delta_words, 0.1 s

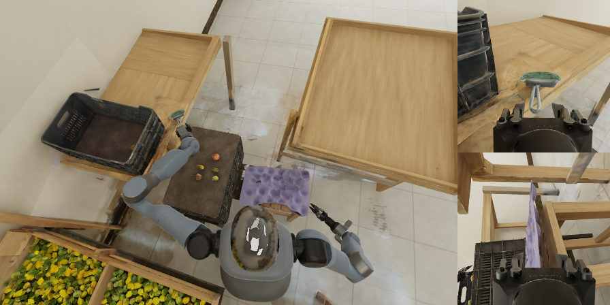R 392 1501 246, -64 20 74, 9 98 -18, 57. L -432 1118 703, -39 52 75, 88 -1 47, 50. Camera 1552, -10 91 41, 99 11 0

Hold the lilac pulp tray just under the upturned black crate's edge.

R left 18 down 5 away 24 tipaway 2 ccw 1 tipleft 2 close 1 L left 13 down 21 away 14 cw 2 close 1
